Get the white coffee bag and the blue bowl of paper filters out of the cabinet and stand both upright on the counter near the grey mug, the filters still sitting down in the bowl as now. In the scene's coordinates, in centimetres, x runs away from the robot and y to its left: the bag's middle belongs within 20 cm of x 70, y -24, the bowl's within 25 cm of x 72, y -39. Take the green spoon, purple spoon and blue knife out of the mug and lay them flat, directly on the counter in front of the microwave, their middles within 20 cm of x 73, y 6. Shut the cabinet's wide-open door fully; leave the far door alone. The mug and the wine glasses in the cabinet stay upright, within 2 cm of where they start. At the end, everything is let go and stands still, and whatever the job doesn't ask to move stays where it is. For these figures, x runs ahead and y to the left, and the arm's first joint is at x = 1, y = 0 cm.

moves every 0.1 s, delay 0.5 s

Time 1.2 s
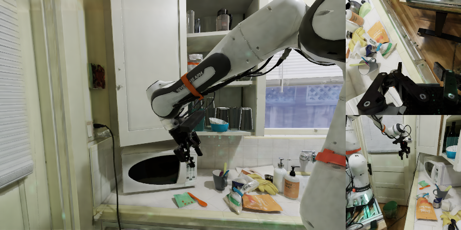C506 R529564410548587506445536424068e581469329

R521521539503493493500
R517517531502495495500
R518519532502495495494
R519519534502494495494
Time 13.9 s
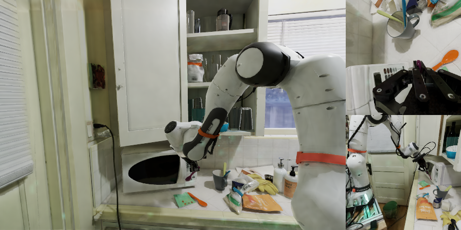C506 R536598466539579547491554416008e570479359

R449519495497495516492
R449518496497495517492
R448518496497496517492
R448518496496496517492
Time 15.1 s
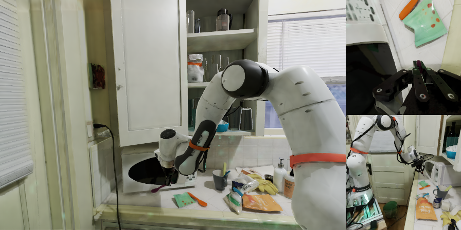C506 R495615460496590544486543411008e564488370

R445512501497496519492
R444512503498496520492
R444511505498496520492
R447510506499496519492
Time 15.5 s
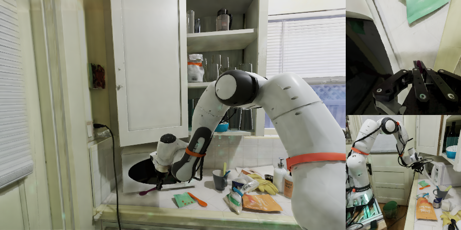C506 R481620459479589541485538409008e561494376

R450509509499497519492
R453507510499498519492
R458505511500499517492
R469501510500500513492
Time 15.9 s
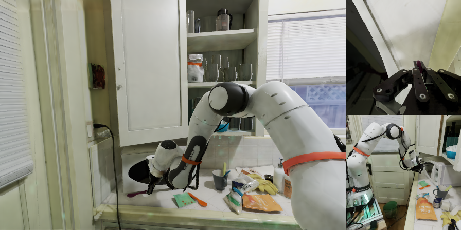C506 R467625458463585537484533407008e557502382

R479504510500501509492
R487505510500501506492
R492505510500501505492
R494502508501501504492
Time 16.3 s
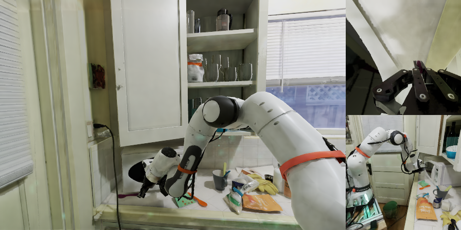C506 R455629459448579534483529406008e554512388

R495501508501501504492
R496500507501501504492
R496501507501501503492
R496500507501501503492
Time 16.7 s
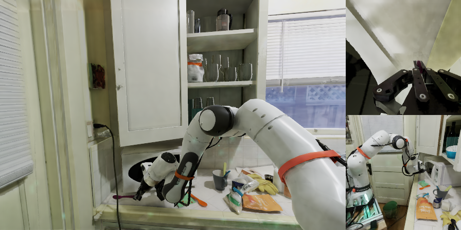C506 R450633460444576533481527406008e552519390

R497501506
R497502506
R497502506
R497501505
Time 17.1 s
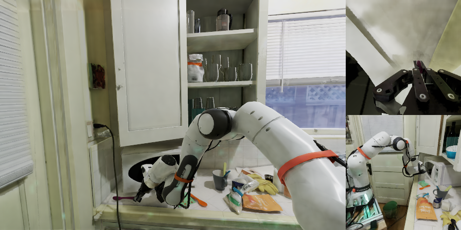C506 R449635461443575533481527406008e551522391

R497499505501500502523
R498497504501500502523
R498497504501500502522
R499498503500500502513
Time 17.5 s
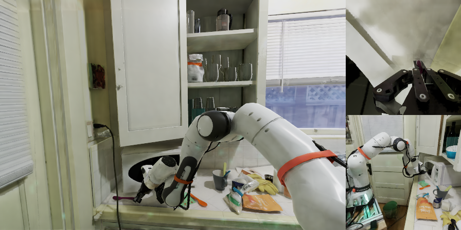C506 R449637462443575534480527406008e550523391

R499499502
hold
hold
hold
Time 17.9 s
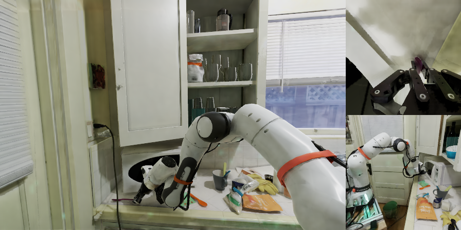C506 R449637463442574534480527406022e550524391

hold
hold
hold
hold
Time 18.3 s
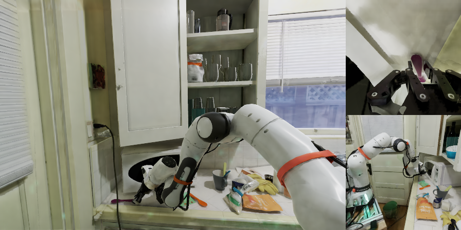C506 R448637463442574534480527406031e550525392

hold
hold
hold
hold
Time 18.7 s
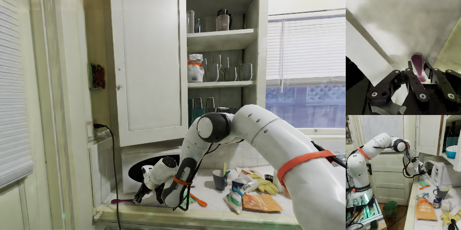C506 R448637463441573534480527406031e550525392

R506489502501501497500
R513478503502501494500
R525467505502503489500
R537459505503504485500
R549459501503505481500
R556464496502505479500
R558471492502505480500
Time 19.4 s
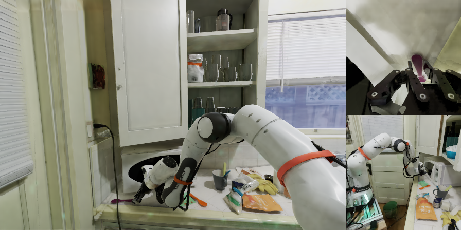C506 R448637463441573534480527406031e551524392

R561477492502505480500
R564482492502505479500
R562485493502505479500
R562485494502505480500
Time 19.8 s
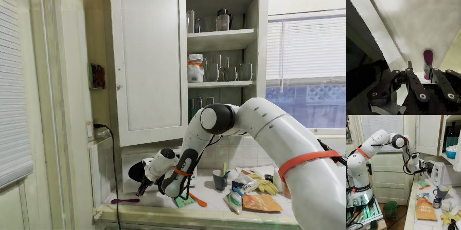C506 R454628468450578538480533408031e553516389

R562484495503505480500
R560484496503505480500
R561484496504505480500
R560483496504505480500
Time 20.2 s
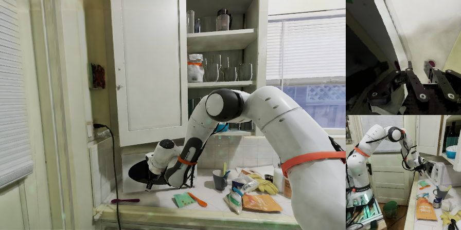C506 R468623469466584542482538409031e556505384

R559483495504505481500
R559482496505506481500
R560481496505506481500
R559481496505506481500
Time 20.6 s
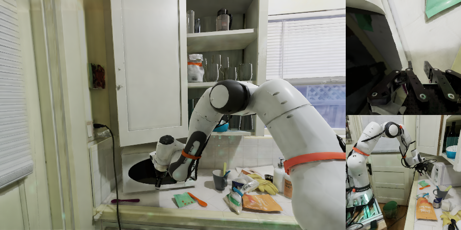C506 R483622470484588544485542410031e559498380

R559480496505506482500
R558480496505507482500
R558480496506507482500
R557479496506507483500
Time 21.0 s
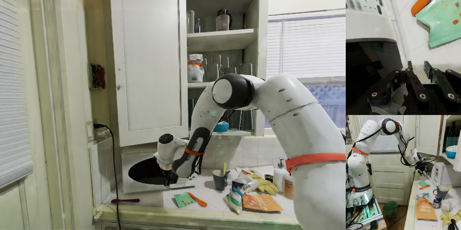C506 R498621472501588547490547412031e560494376

R557479495506507483500
R557478495506507483500
R557477495507506483500
R556477495507506483500
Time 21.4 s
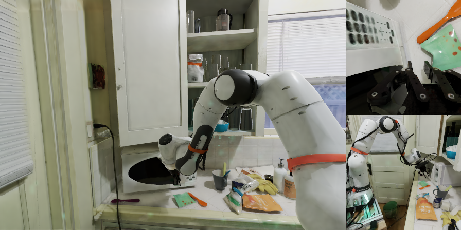C506 R513619473519585548496550414031e560491373

R555477495507506484500
R555477495507506484500
R555476495508506484500
R554476495508506484500
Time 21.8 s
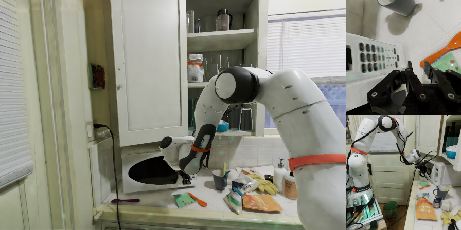C506 R529617473537579549501553415031e560490371

R553476494508506483500
R551476494507505484500
R546477494507505486500
R537479495507504489500
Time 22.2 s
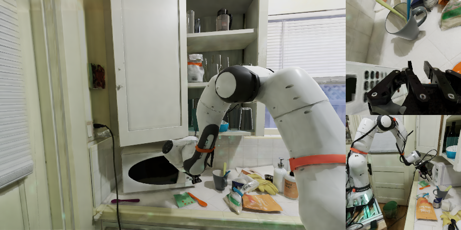C506 R544614474552570550507555417031e561489370

R531481496507503491500
R526482496507502492500
R523484496506502493500
R520485496506502494500
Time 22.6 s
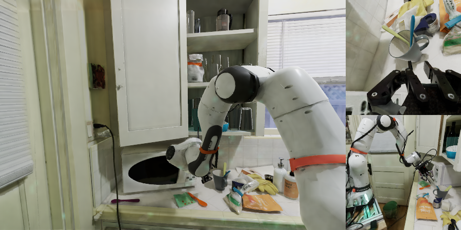C506 R559611474565558549512556418031e560489370

R517486497506502495500
R515486498506502495500
R514487498506501495500
R514488498506501496500
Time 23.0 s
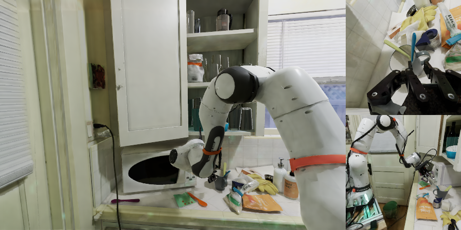C506 R567608473572550548516556419031e561489370

R514489498506501496500
R511489498505501497500
R508489498505501498500
R505490499505500499500
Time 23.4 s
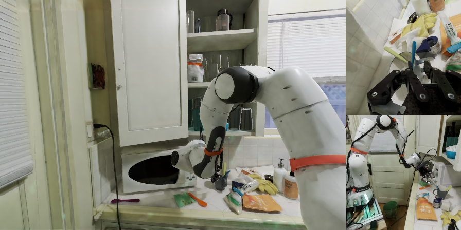C506 R572607473575546548517556419031e561489370

R504490499505500499500
R504490499505500499500
R504490498505500499500
R504491498504500499500
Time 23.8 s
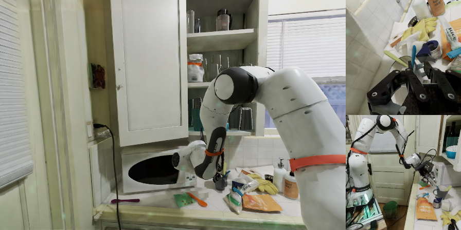C506 R574607473576544548518556419031e560489370

R503493497503500500500
R502494497
R501495498
R500496499
R500498499
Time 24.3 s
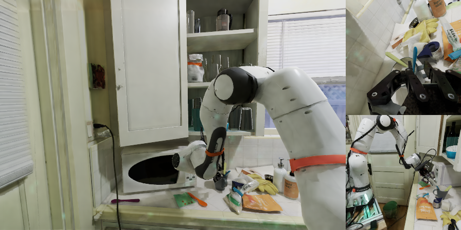C506 R575606473577542549519558421031e560489370

hold
hold
hold
R499502501
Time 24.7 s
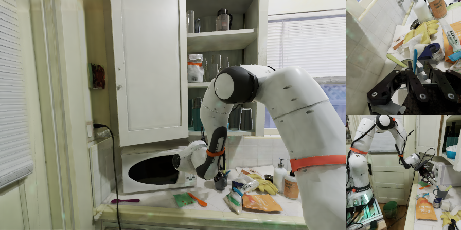C506 R575604473577541550519559422031e560488369

R499501501
R499501501
R499501501
R499501501
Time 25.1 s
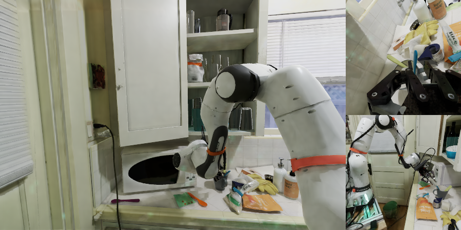C506 R576604472577541550519560422031e561488369

R499501501
R499501501
R499501501
R499501501
R499501501
R509507507498498499500
R519513512497496499500
R525516514497497499500
R528519515497498500500
R524517513
R518515513
R512512512
R508510512
R506509511
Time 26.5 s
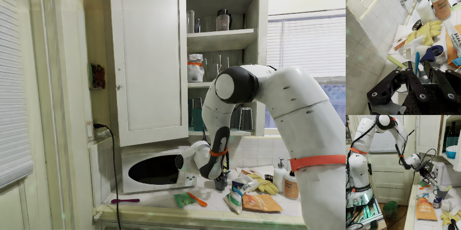C506 R579605475576540551522558422031e561488370

R505508510
R504507508500500502469
R503507507500501502469
R503506507500501502472
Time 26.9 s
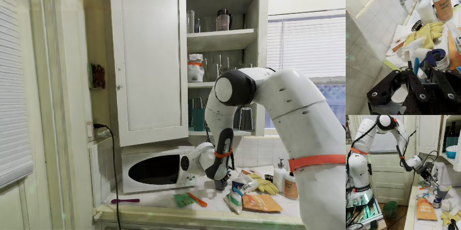C506 R585608477576540551523557421031e562490373

R503506507500501502482
R503506506500501502491
R502508504500500502493
R501508502499500502493
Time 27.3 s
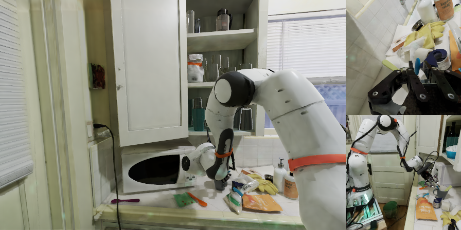C506 R586609477576540551523557421022e562490373

R500507501499500501493
R498507500
R497507500
R497507499
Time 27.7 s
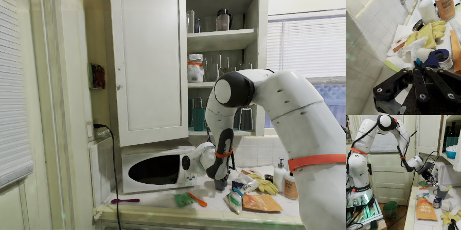C506 R586608479576540551523557421007e562491374

R497507499
R497506499
R497506499
R497506499
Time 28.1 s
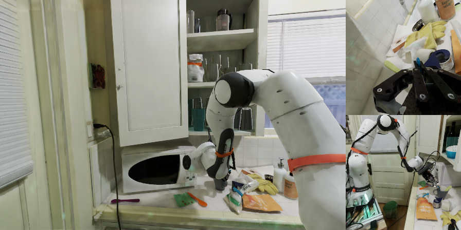C506 R587609479576540551522557421007e563491374

R497506499
R497501497
R498495494
R499487491
R500479487
R501470483
R502462480
R502454479
R503449480
R503446481
R504445481
R505445481
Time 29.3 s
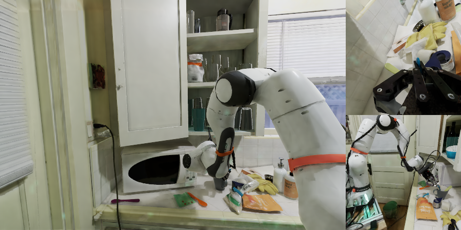C506 R587606479576540551522558421006e564489373

R505446480
R505459480
R504473480
R504484481
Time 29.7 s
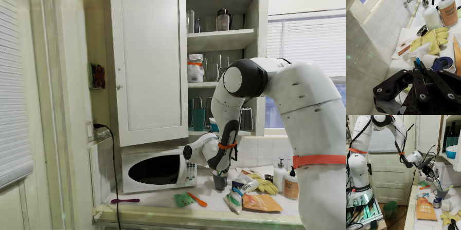C506 R587595479574541552523558422007e568483366

R504491482499502498493
R503492483499502498493
R503491484499502498493
R501491487
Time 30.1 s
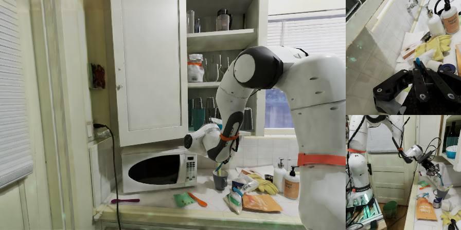C506 R587583478574542553523558422006e572479360

R500492490
R499495494
R500498498
hold
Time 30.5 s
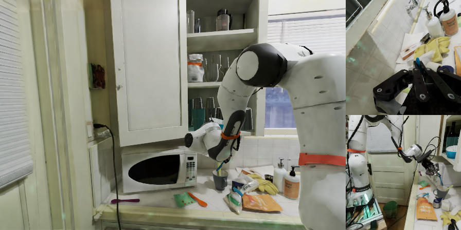C506 R588582477575542552523558422006e573478358

R500501502
R500502502
R500502502
R500502502
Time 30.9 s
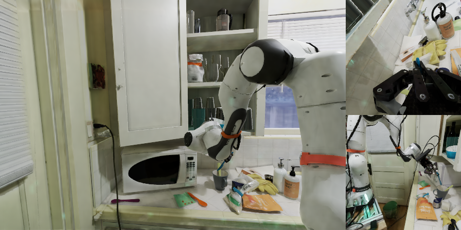C506 R588579474576541551522557421006e574476356

R500502502
R500502502
R500502502
R500502502
R500501502
R500501502
R500500503
R499499503
R499499503
R500499502
hold
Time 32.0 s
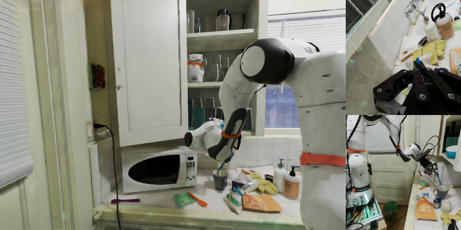C506 R588580473576541551522557421006e574476356

hold
hold
hold
hold
R485506498500498505493
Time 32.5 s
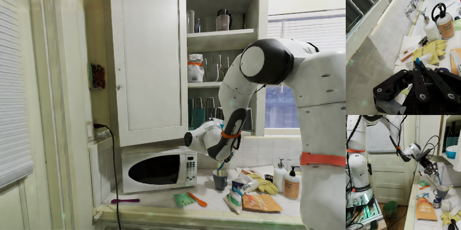C506 R588580474576541551522557421006e574476356

R471512497500495509493
R470513497500495510493
R466516495501494512493
R463519493500494514493
R464520491500494514493
R463523488500493514493
R461526487499493514493
R461527486499493514493
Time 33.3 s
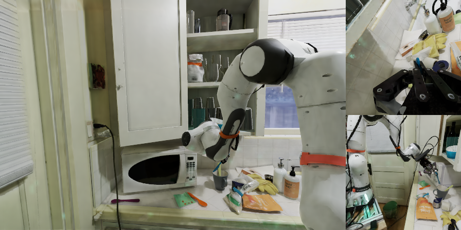C506 R581582474572545553522558422006e573476356

R459527487499493515493
R458528488499493515493
R462526489499494514493
R461526490498494513493
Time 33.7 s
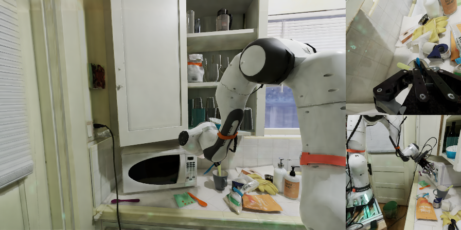C506 R571587473562553558520560423006e573476355

R459527491498493514493
R460526493498493513493
R458525495498493514493
R456525497499493514493
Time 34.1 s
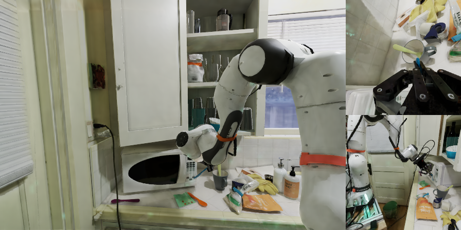C506 R559594471551561561517562423006e572477356

R455524499499493514493
R454524500499493514493
R453524500498493514493
R453524500498493515493
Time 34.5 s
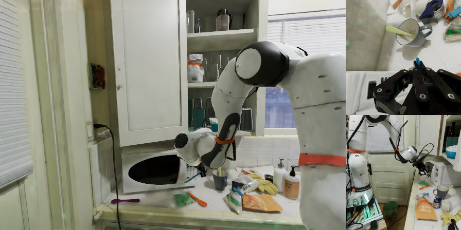C506 R547602468539568561514562423006e570478358

R452524501498493515493
R452524501497493515493
R452524501497493515493
R466518501498494511493
